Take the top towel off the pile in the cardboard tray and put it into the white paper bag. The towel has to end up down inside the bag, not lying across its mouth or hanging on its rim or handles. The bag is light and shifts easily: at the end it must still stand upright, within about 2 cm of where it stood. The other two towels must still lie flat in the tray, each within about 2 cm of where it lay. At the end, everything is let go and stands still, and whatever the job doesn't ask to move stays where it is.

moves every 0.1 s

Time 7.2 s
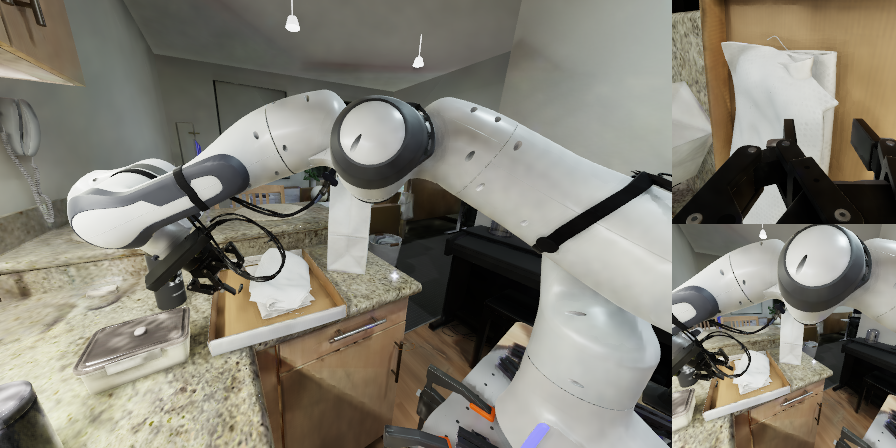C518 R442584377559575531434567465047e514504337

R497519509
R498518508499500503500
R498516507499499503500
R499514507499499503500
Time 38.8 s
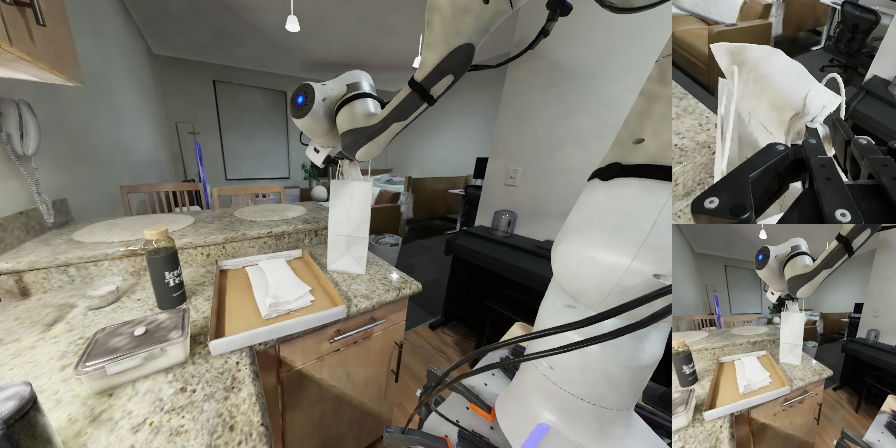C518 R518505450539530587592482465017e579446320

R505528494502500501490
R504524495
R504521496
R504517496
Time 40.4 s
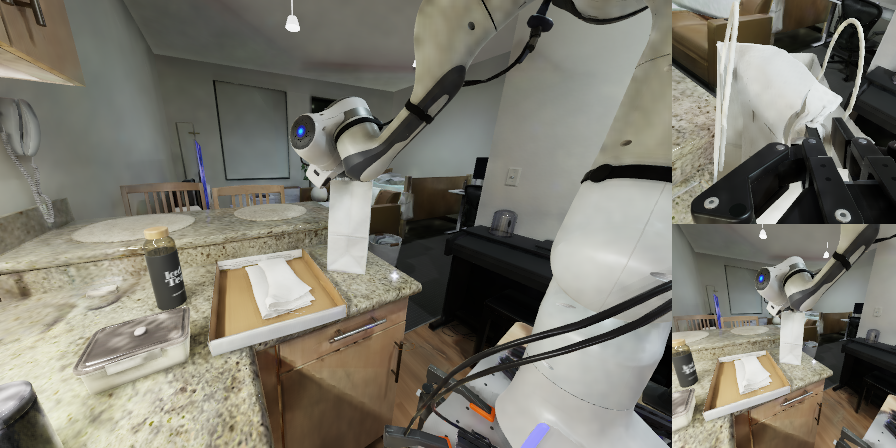C518 R518518449539530587592483465017e576447324

R505497497
R504496497
R502496498
R501497499
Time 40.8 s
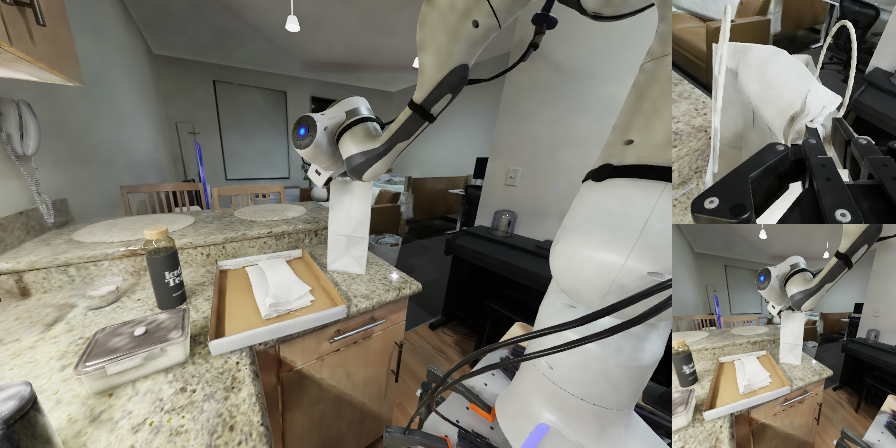C518 R519517449539529587592484464017e577447323

hold
hold
hold
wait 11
R499501501500500500520
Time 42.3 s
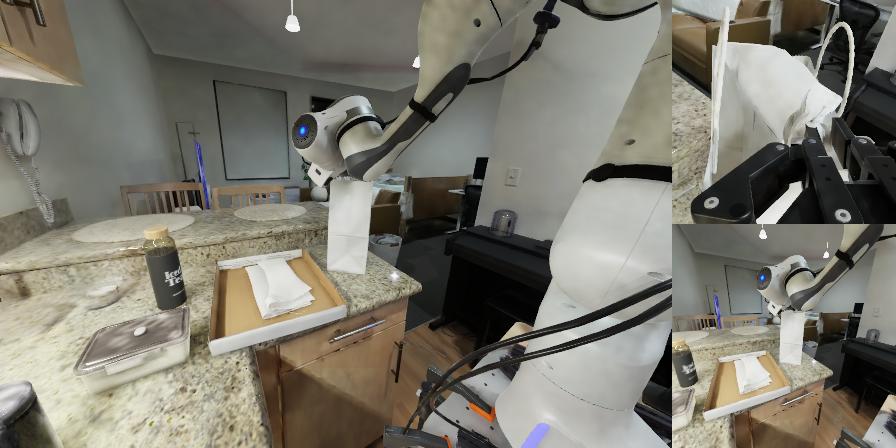C518 R519517448539529587592484464017e577446322

R499501501500500500520
R499501501500500500520
R499500501500500500511
hold
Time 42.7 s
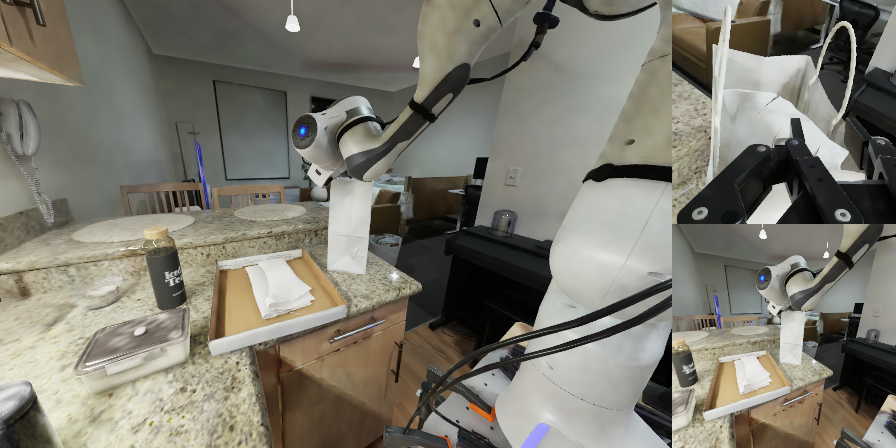C518 R519517448539529587592483464037e577447323

hold
hold
hold
hold
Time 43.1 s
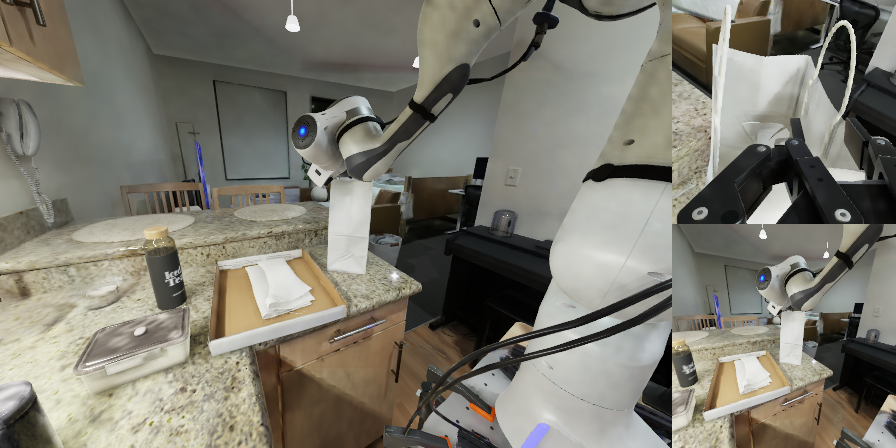C518 R519517448539529587592483464037e577447323

hold
hold
hold
R497496492
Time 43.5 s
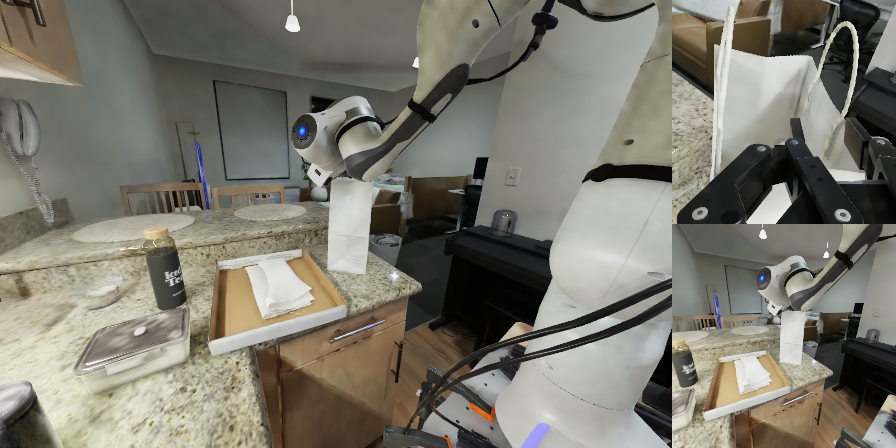C518 R519517449539529587592484464037e577447323

R493492483
R487480470500500500516
R482470457499500500516
R482456451499500500535
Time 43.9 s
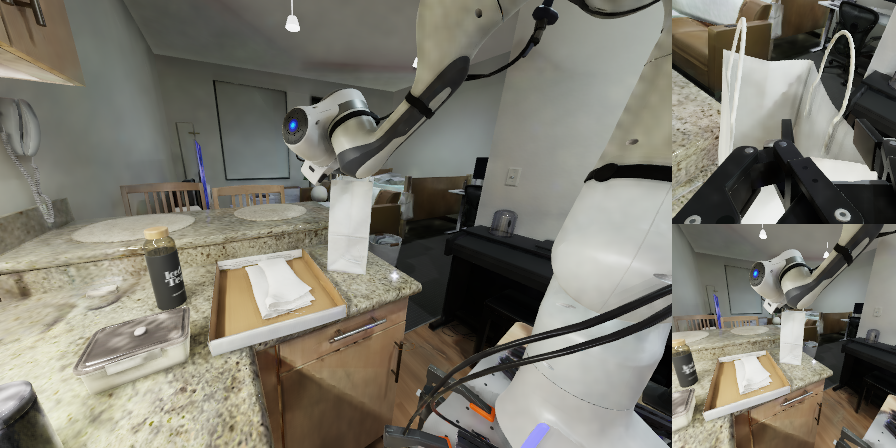C518 R514512443539528588592483464052e577446320

R484446449499500501525
R489447455499501501536
R493452462498501501528
R498470474498501501519
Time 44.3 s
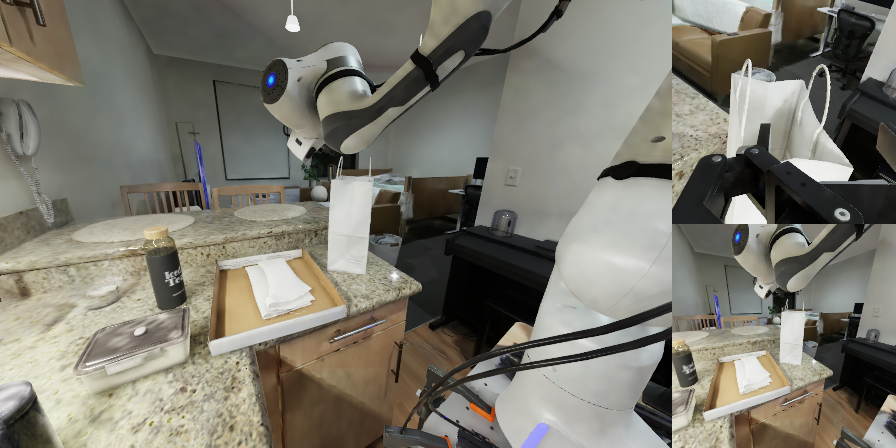C518 R509496431539527588592484464085e581446313

R502486484497501500509
R504498491497501500500
R505503494497501500500
R504503495
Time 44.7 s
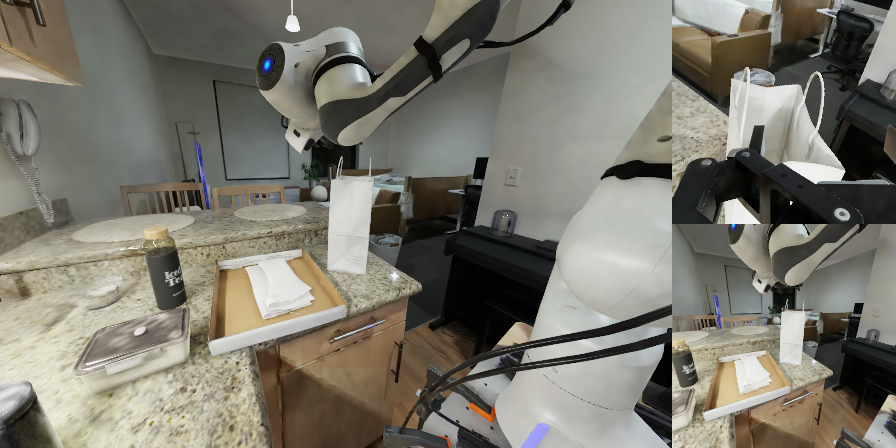C518 R509494429539527588592484464089e582446312

R504503495
R503502495
R503500496
R502499497
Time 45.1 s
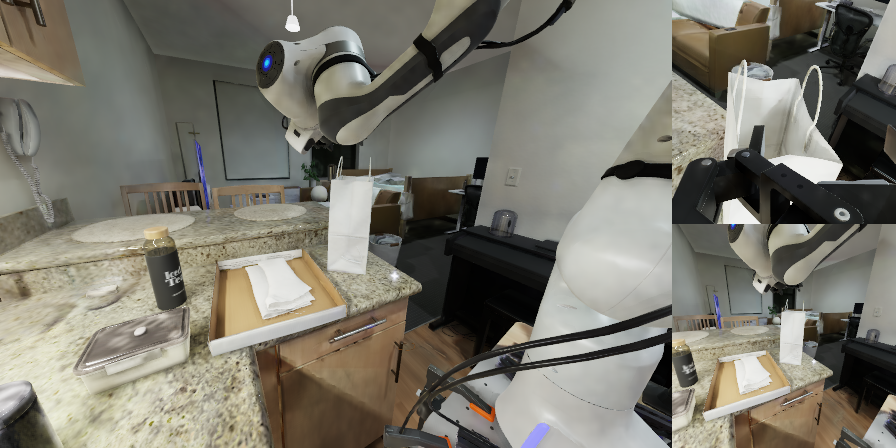C518 R509495429540529587592483464089e583446311

R502499497
R501499498
hold
hold
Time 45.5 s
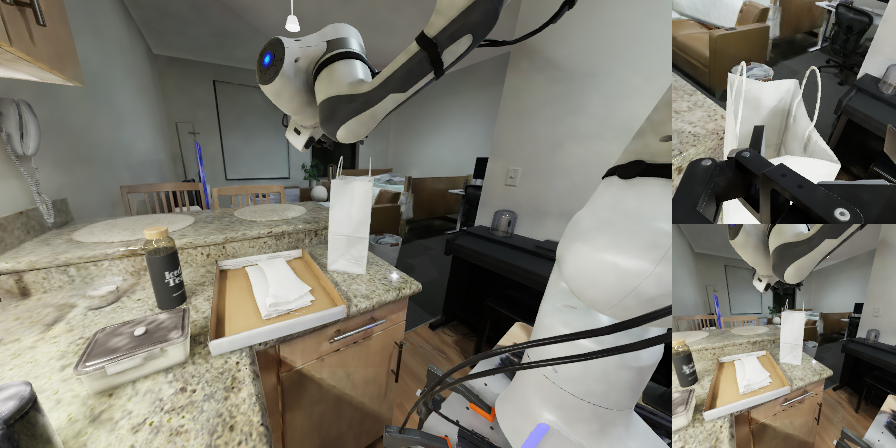C518 R509494428540529587592483464089e583445311

R501502499
hold
hold
hold
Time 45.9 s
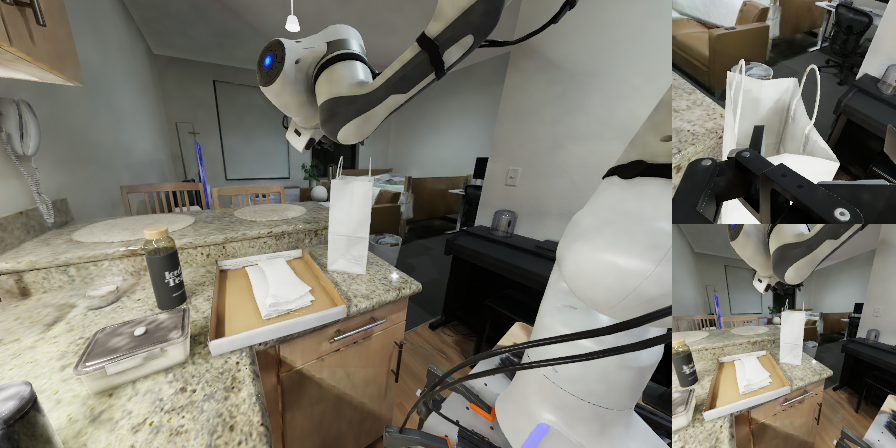C518 R510495428540529587592483464089e583445311

hold
hold
hold
hold
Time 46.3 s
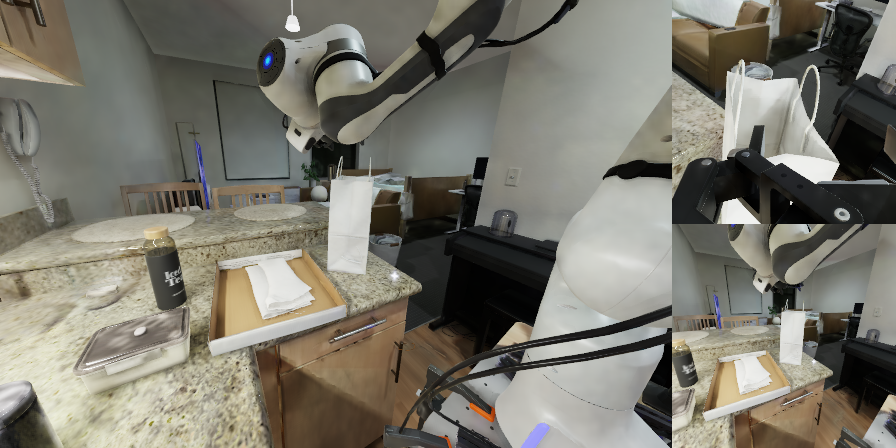C518 R510495428540529587592483464089e583445311

hold
hold
hold
hold
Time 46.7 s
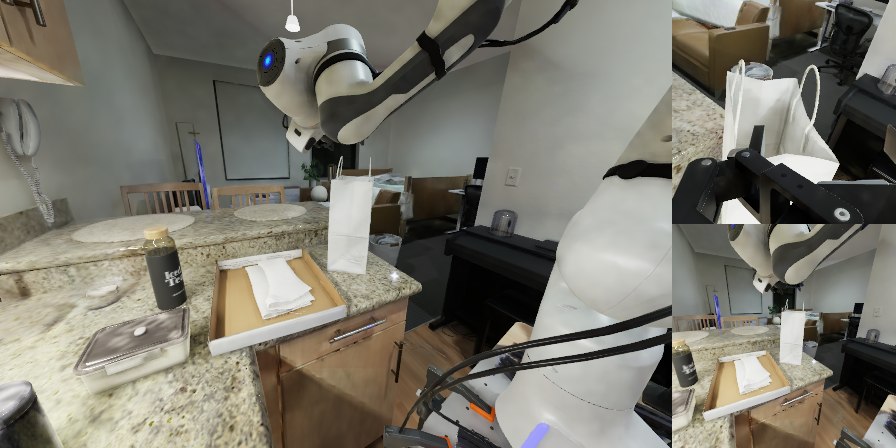C518 R510495428540529587592483464089e583445311

hold
hold
hold
hold
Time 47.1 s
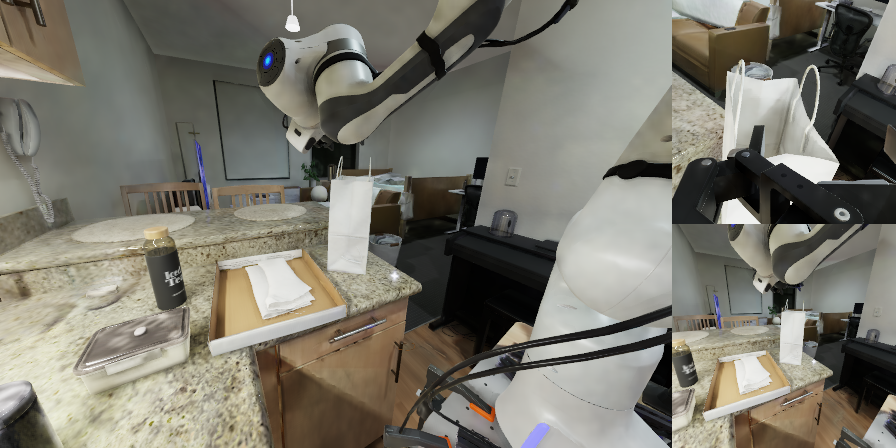C518 R510495428540529587592483464089e583445311

done
